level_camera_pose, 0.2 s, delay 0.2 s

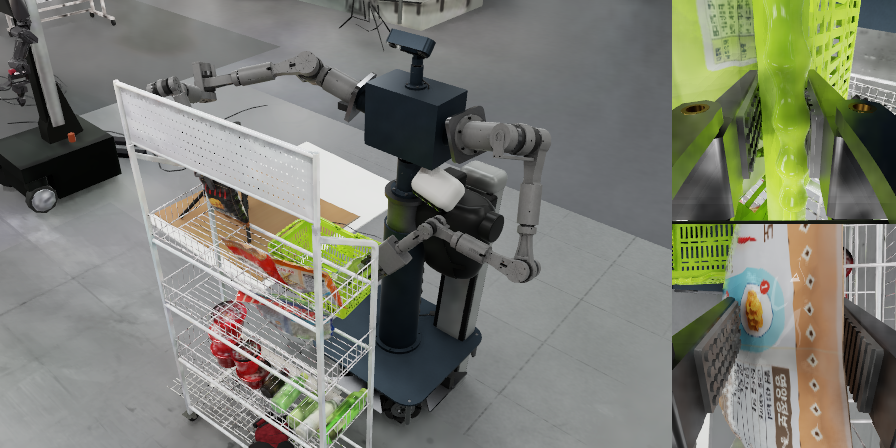R -373 1012 1714, 31 94 -15, -62 8 -78, 43. L 95 1323 1636, -52 78 34, 65 62 -44, 17. Camera 1192, 0 56 83, 100 0 0
R407753678531594485438508422043 L524831659448578534565562456017

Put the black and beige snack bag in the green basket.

R407751679531594485438508422040 L524831659448578534565562456000
